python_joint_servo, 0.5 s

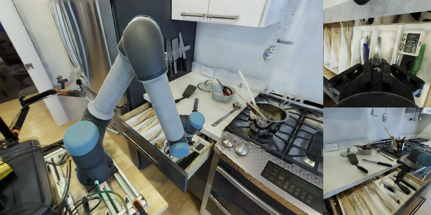R joints -220 -54 128 -155 -66 -48, 470 -86 -83, 14 41 -90, 15 -91 -39, 31. Camera -62 -504 641, 55 60 -58, 72 -69 -3
arm.servo_j([-3.832, -0.941, 2.242, -2.708, -1.154, -0.843])
arm.gripper.move(0.031)

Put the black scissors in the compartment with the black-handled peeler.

arm.servo_j([-3.831, -0.922, 2.237, -2.723, -1.153, -0.842])
arm.gripper.move(0.000)
